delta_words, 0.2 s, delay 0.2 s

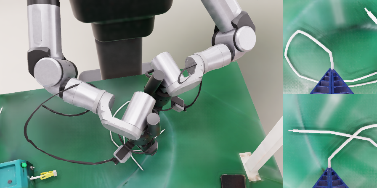R 10 1090 437, 4 100 4, -68 0 73, 3. L 9 1076 553, -23 97 2, -8 0 -100, 3. Camera 1123, 0 86 51, 100 0 0

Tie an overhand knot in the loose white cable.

R left 16 down 18 away 11 ccw 10 close 3 L right 29 up 9 near 18 ccw 17 close 3
